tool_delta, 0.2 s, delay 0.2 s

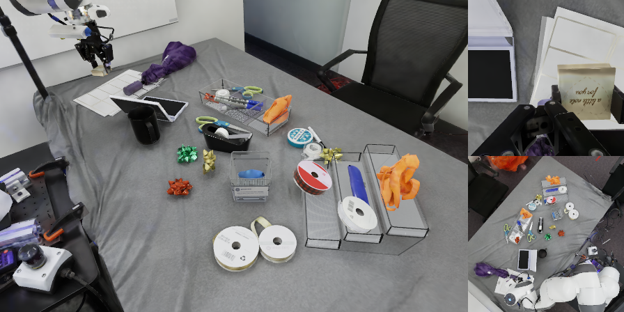R -502 462 1011, 2 100 -2, -95 3 32, 49. Camera 606, -4 67 74, 100 5 0

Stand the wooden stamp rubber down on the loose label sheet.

R495514593497499500460
